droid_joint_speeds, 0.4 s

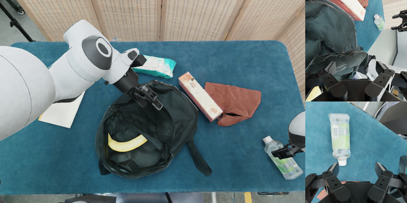R joints -20 -13 -15 -158 1 140 67, 308 -442 145, -4 11 -99, -55 83 11, 78. L joints -28 5 18 -134 -50 109 3, 401 18 207, -35 -65 -67, -32 -59 74, 85. Camera 165 -9 841, 37 4 -93, 9 -100 0

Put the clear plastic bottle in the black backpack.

[-0.09, 0.05, -0.04, -0.01, -0.13, 0.17, -0.01, 0.08, 0.00, 0.00, 0.00, 0.00, 0.00, 0.00, 0.00, 0.00]
